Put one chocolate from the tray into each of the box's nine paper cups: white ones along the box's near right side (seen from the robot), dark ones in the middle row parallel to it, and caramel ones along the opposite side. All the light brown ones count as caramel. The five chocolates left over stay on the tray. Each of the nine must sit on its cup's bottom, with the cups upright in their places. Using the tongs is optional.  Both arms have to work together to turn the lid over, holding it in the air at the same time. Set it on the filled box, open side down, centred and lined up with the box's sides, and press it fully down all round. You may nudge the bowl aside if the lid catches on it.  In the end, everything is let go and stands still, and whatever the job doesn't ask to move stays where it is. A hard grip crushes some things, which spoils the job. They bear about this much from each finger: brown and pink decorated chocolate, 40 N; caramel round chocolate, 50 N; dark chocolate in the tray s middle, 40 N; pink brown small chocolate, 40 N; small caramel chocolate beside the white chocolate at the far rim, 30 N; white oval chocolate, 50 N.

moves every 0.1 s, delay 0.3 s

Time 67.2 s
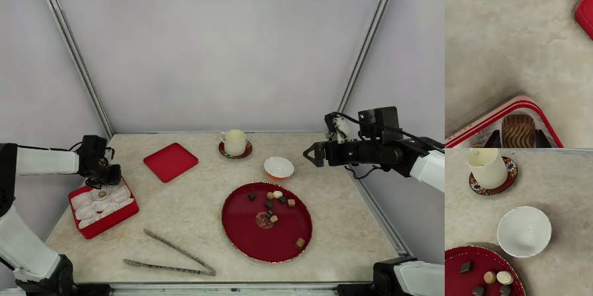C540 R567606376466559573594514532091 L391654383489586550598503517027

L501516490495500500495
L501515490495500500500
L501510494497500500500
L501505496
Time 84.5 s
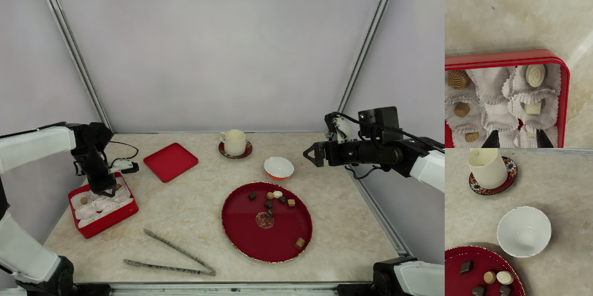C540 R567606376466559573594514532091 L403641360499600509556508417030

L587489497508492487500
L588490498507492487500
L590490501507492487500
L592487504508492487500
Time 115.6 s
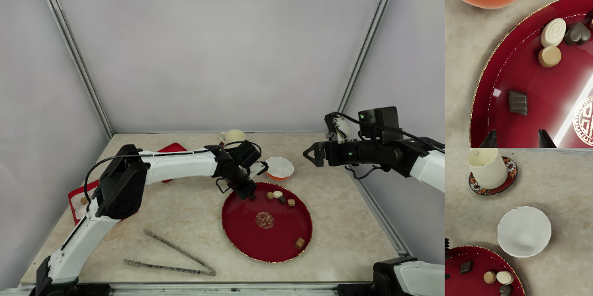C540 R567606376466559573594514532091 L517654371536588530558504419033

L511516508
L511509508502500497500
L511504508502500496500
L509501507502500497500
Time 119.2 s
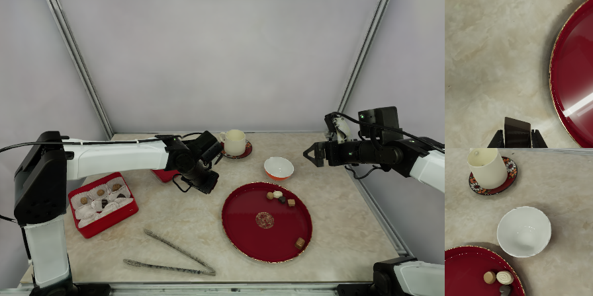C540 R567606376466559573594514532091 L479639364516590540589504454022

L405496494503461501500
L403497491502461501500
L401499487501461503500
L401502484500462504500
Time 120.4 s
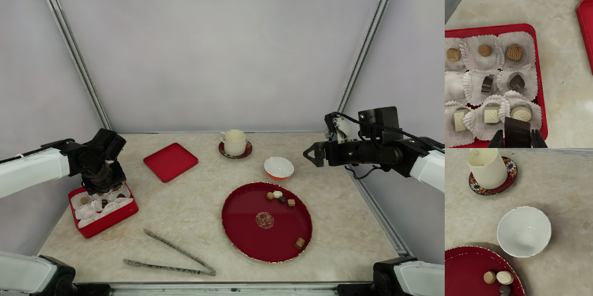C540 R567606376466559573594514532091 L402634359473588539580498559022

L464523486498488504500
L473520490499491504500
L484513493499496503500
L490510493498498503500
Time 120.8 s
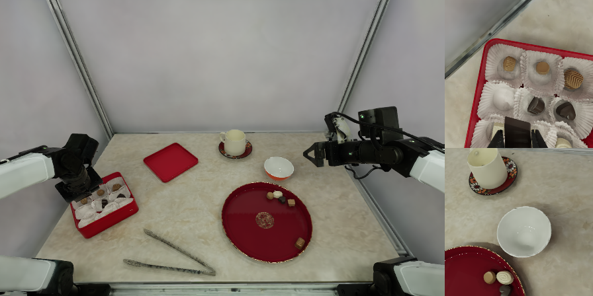C540 R567606376466559573594514532091 L384640355463589528562501578022

L493508492497499503500
L495508491496500503500
L495509489495500503500
L495509489495500503500
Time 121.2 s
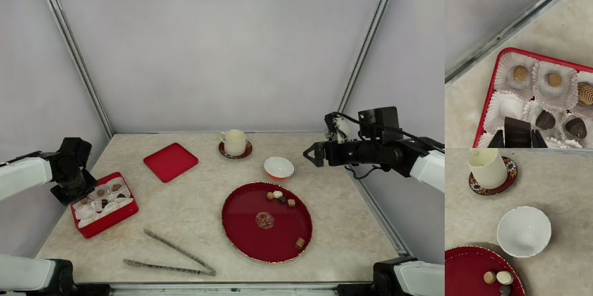C540 R567606376466559573594514532091 L380642355462588528558499581022

L495508490496499503500
L495504493497499503500
L496501496498499502500
L497500498
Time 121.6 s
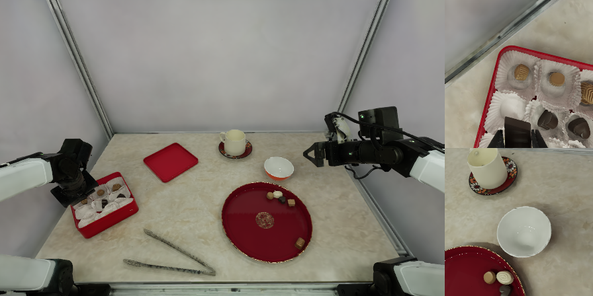C540 R567606376466559573594514532091 L380643354461588527559501581022

L498500498
hold
hold
hold
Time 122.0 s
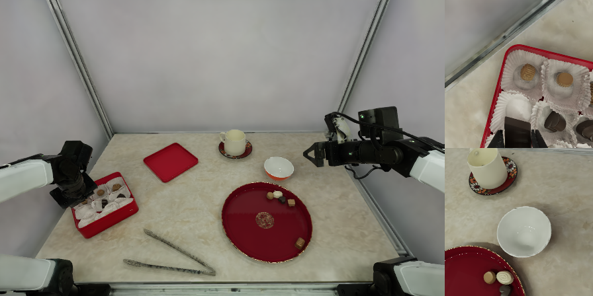C540 R567606376466559573594514532091 L378644353459588526558503581022

hold
L501508498
L502515498
L502526498
L502531502
L502529507504501500500
L502525511506501500500
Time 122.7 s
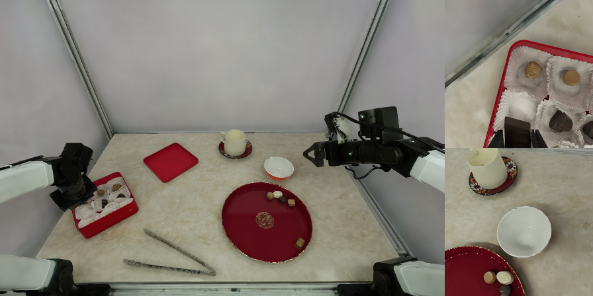C540 R567606376466559573594514532091 L378647351459588523558506581022

L502517513507501500500
L502512514507501500500
L502506513507500500500
L502504512506500500500
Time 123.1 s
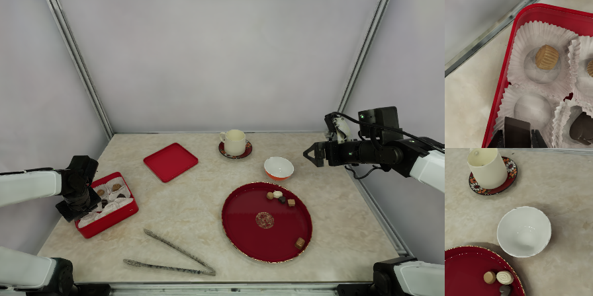C540 R567606376466559573594514532091 L378657349459589520558508581022

L502501510505500500500
L502501508504500500500
L502500506504500500514
L502500505503500500505
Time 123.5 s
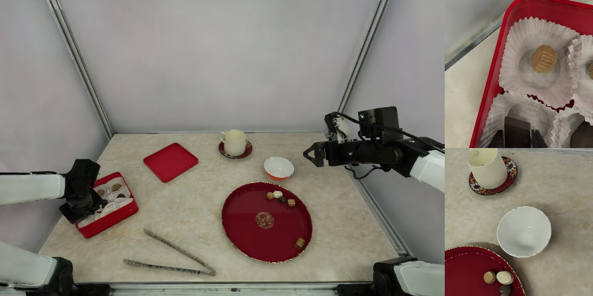C540 R567606376466559573594514532091 L378660350459589522558506581022

L501500505
L502500503502500500495
L502500503
L502500503
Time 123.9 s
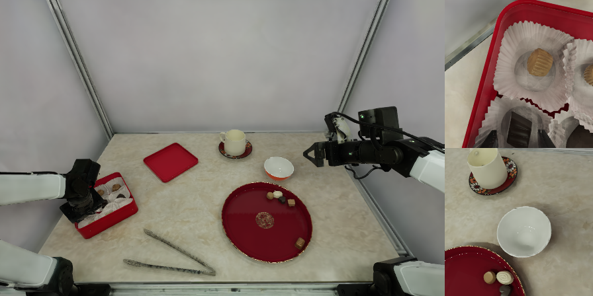C540 R567606376466559573594514532091 L378660351459588523558505581030

L502499503
L501489502
L501478501
L500463501
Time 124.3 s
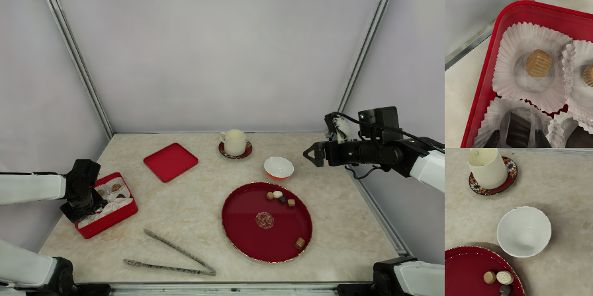C540 R567606376466559573594514532091 L378660352459588524558505581027

L500448503
L503445506
L506452503499500499500
L514468507495501497500
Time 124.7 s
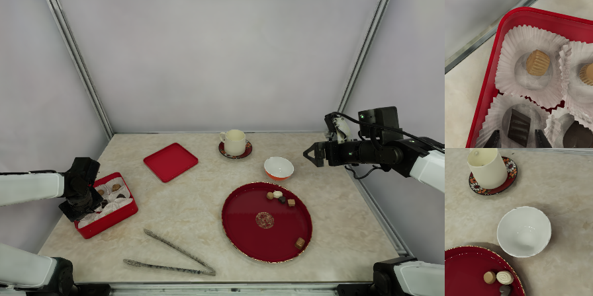C540 R567606376466559573594514532091 L378656352459588524558505581027

L521478514493502496500
L533487529492503494500
L542494540491504492500
L551496550491504490500
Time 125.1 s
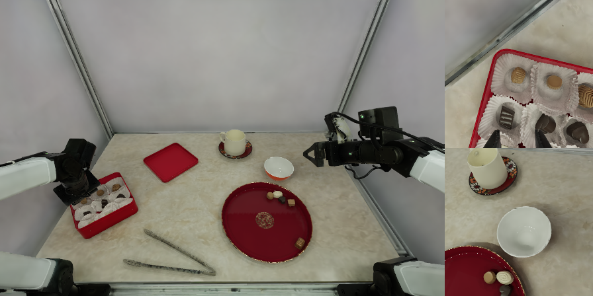C540 R567606376466559573594514532091 L380642357459587528559502581027

L557496555491504488500
L560501557490504487500
L561506556489504487500
L555514548488504488500
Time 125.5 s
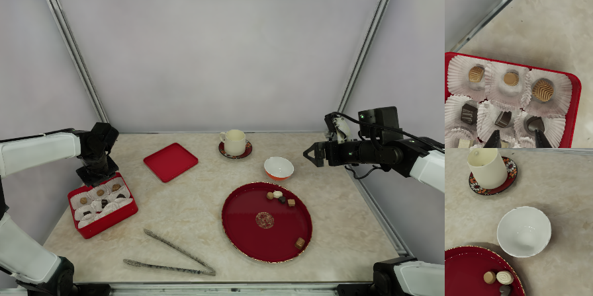C540 R567606376466559573594514532091 L392641372465591523564505577027

L550519541488504489500
L539519530489503490500
L532516524490503491500
L523511514492502493500
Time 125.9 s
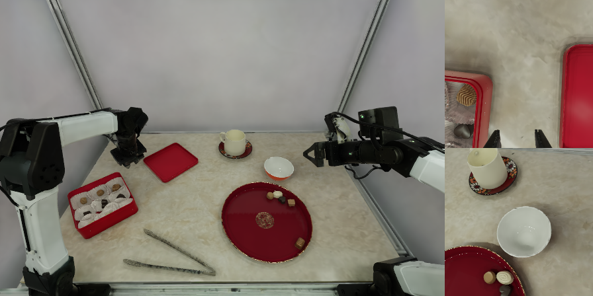C540 R567606376466559573594514532091 L410644395474595520569503572027

L517506508493501494500
L511501499494501495500
L508497496495501496500
L506495493496500497500
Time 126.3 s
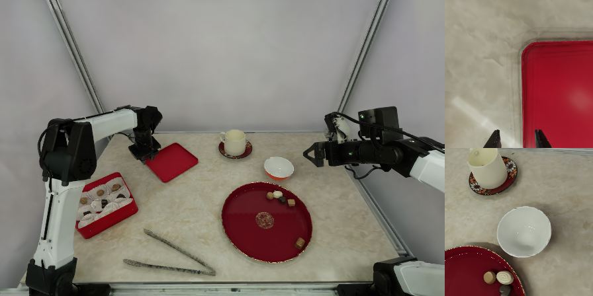C540 R567606376466559573594514532091 L418651406480597515571503570027

L505494494497500497500
L505495495497500497500
L505495495497500497500
L505495496497500497500
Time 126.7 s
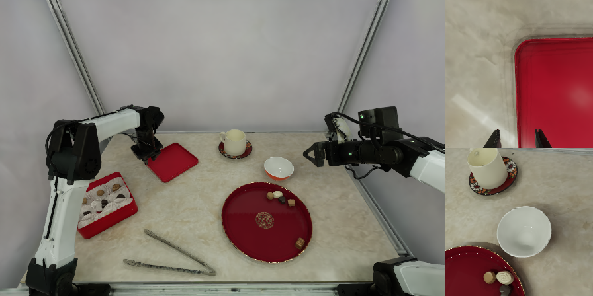C540 R567606376466559573594514532091 L419652407481597513571504570027

L503498497498500498500
L502501497
L500502498
L500502499
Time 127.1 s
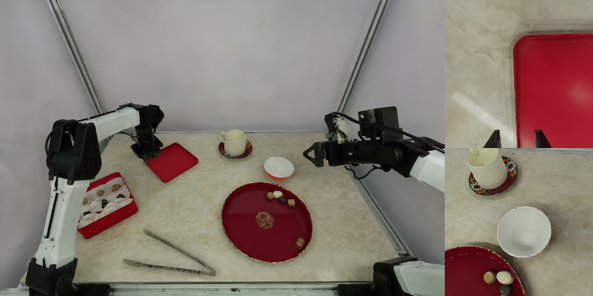C540 R567606376466559573594514532091 L420650406483598512571503570027

hold
hold
hold
hold
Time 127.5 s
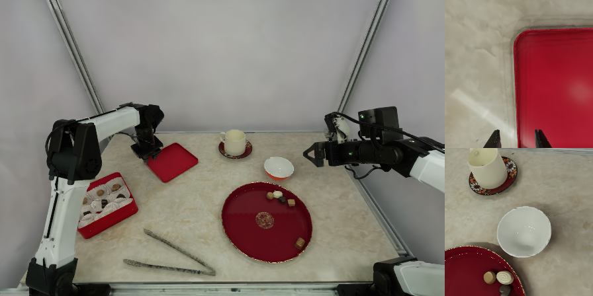C540 R567606376466559573594514532091 L421650405484598511571504570027

L499508499
L499515497
L499525496
L500528498
L501524503
L502522506504500499500
L502518506503500499500
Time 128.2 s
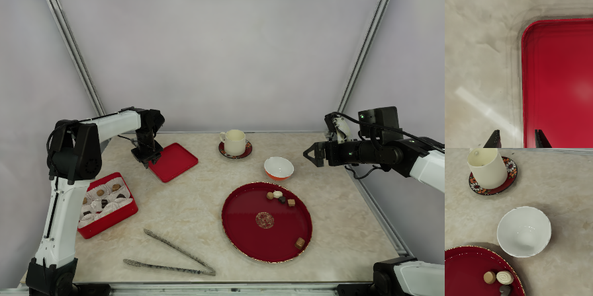C540 R567606376466559573594514532091 L420655403483598507571507570027

L501516506
L501512504
L500510503
L500507502
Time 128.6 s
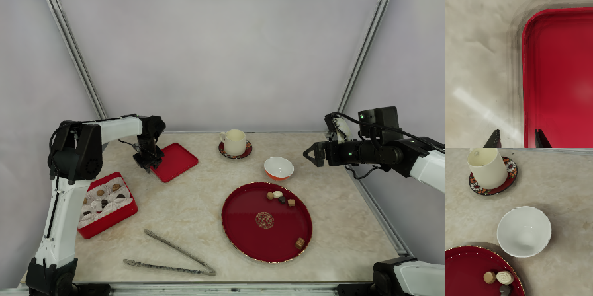C540 R567606376466559573594514532091 L421661403484598508572506570027

L500506502
L500506501
L500506500
L500506500501500500473
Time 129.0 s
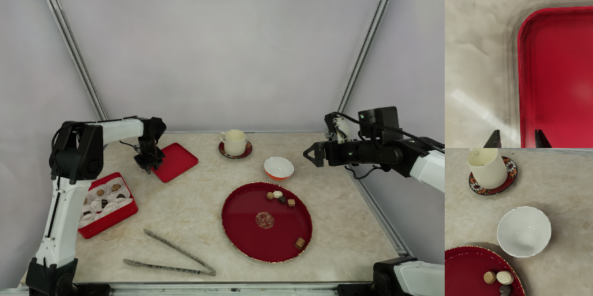C540 R567606376466559573594514532091 L421663404484598509572505570027

L500505500501500500473
L500504501501500500487
L500503501
L500503500
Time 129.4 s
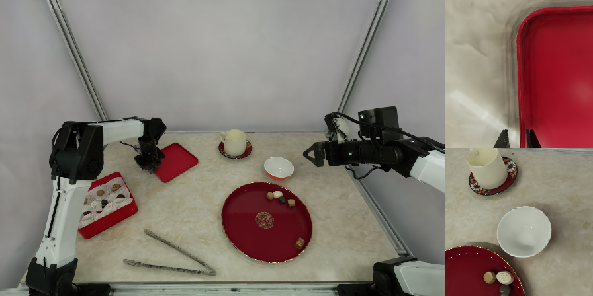C540 R567606376466559573594514532091 L421663404484598509572505570007

L500503500
R492499499499499504460 L500496501
R484499498498498509460 L500489500
R471497497496496518474 L500473500
R459496496495495526500 L500457500
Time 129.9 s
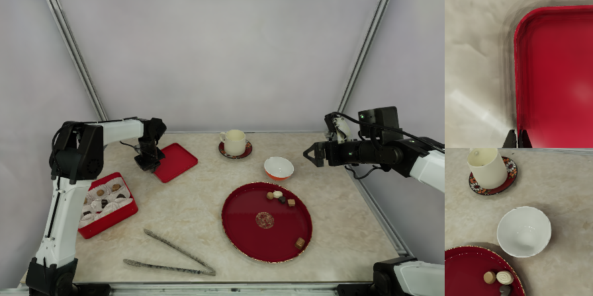C540 R567606376466559573594514532083 L421663404484598509572505570002

R451497494494493531500 L505431501503504500499
R448498493493493533500 L509411501505508500499
R447495494493493534500 L521404498509520500499
R447491495494494535500 L531401494513532501499
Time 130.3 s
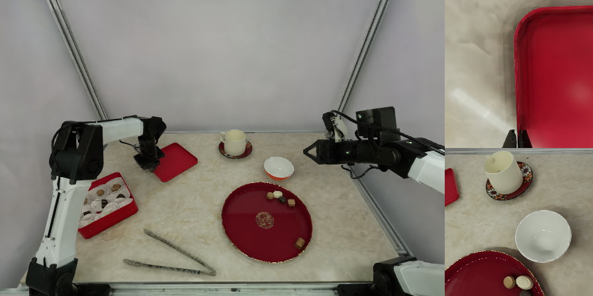C540 R561605376457556571590527533050 L421660403484598508571506570002

R447488496494494536500 L537409490516541502499
R448487496494494537500 L541415492518545502499
R446484498495494537500 L541424496520547502499
R444482499496494537500 L540433498520547501499
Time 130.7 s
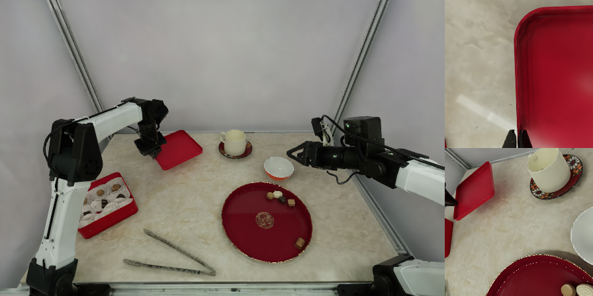C540 R547606374438545564576554535050 L428642404486598516582503557002

R440479502497494536500 L541438500520547501499
R439476505498495535500 L543438501521548500499
R446475509499497530500 L542439501521545499499
R455475512501499525500 L540438502521542498499
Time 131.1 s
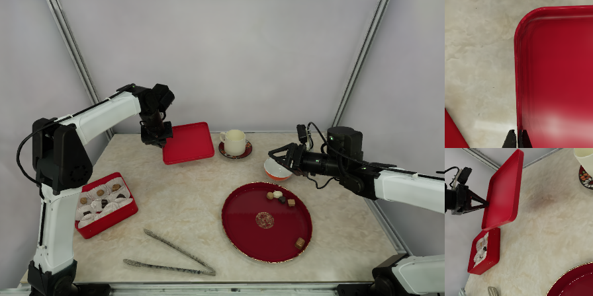C540 R532607373423529557554578532050 L439625401495595532598500517002

R466471515503501519500 L533440503520535496499
R472467518505502515500 L529440504519530495499
R480468515505503511500 L522443504518522494499
R486476511504502508500 L518446504516517494499
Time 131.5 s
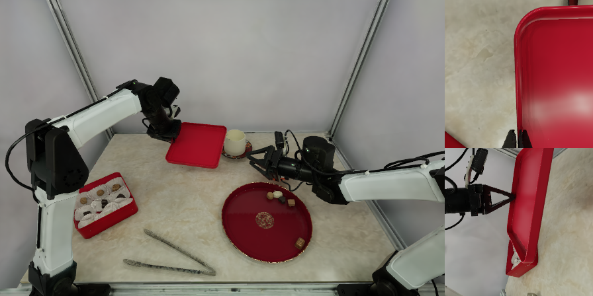C540 R515610374415516550533590528050 L450619399507592539597502477002

R492484507503502505500 L513452504514512494499
R495489505502502503500 L510454504513508493499
R496490503502502503500 L507459503512506494499
R496489503502501503500 L506462502511504494499
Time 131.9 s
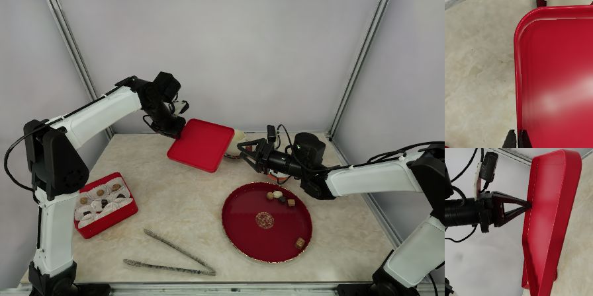C540 R509604377414507551526592530050 L454614400515590542591504459002

R496490503502501503500 L505462503511504494499
R497490503502501503500 L505462503510503493499
R497491502502501502500 L505464503510503494499
R498494501 L504471503508502495499
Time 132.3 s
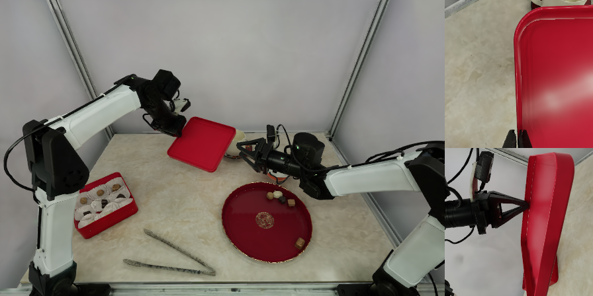C540 R509604378415507552525592530050 L455613400516589543590505456002

R499497501 L503483503505501497499
L502496502
L501506502
L500509501
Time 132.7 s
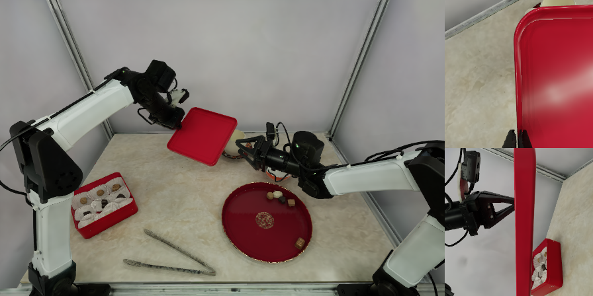C540 R508602378415504553524592532050 L456603401522584550589504454002

L500509501
L500509501
L500509501
L500508501
L500508501
L500508501
L499507500
L499504499
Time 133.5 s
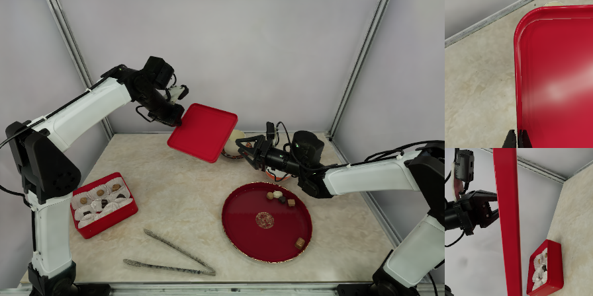C540 R508601378415504553524592532050 L456602401523583551589504454002

L499502498
L499501498
L498501498
L499501498
